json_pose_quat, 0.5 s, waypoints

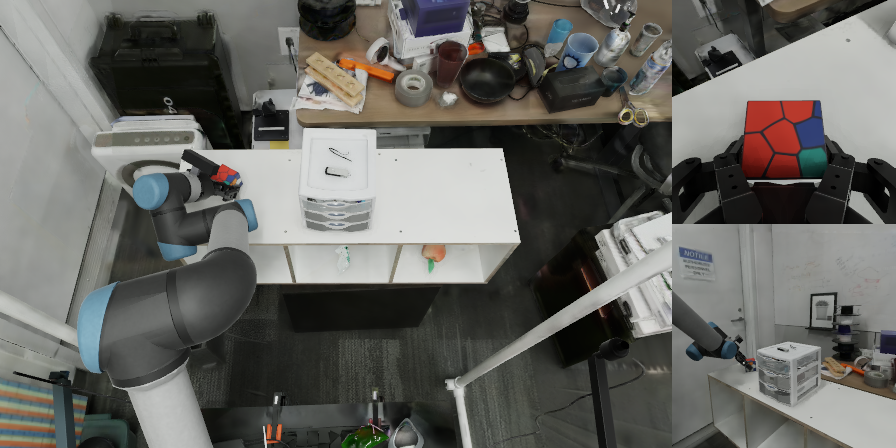R 760 229 28, 54 -35 -77, -54 -84 1, 60. Camera 89 -74 1116, 45 1 -89, 0 -100 -1
{"arm": {"position": [0.760, 0.229, 0.028], "rotation": [0.099, 0.903, -0.262, 0.327], "gripper": 0.060}}

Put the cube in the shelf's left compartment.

{"arm": {"position": [0.763, 0.229, 0.048], "rotation": [0.098, 0.902, -0.262, 0.328], "gripper": 0.015}}
